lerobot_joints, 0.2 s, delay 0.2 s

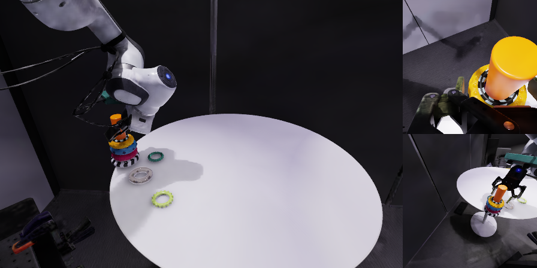R joints -2 27 15 -120 52 127 47, 498 256 120, -22 68 -70, 96 28 -3, 87. Camera 205 -498 539, 59 64 -49, 72 -69 -2
{"j1.pos": -2.0, "j2.pos": 26.9, "j3.pos": 14.7, "j4.pos": -120.4, "j5.pos": 51.6, "j6.pos": 127.3, "j7.pos": 47.5, "grip.pos": 99}

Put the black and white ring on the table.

{"j1.pos": -2.0, "j2.pos": 28.0, "j3.pos": 15.2, "j4.pos": -120.1, "j5.pos": 52.1, "j6.pos": 129.2, "j7.pos": 45.4, "grip.pos": 100}
